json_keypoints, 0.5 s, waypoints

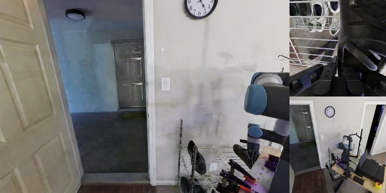R 188 -468 -266, -18 36 -91, -65 -74 -16, 6. Camera 77 637 519, 78 -56 -27, -59 -81 -4
{"arm": {"points": [210.2, -511.1, -155.9, 196.9, -458.1, -263.5, 180.0, -477.3, -267.8]}}

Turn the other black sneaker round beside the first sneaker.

{"arm": {"points": [258.9, -456.5, -54.1, 217.7, -424.0, -162.5, 215.4, -444.0, -165.7]}}
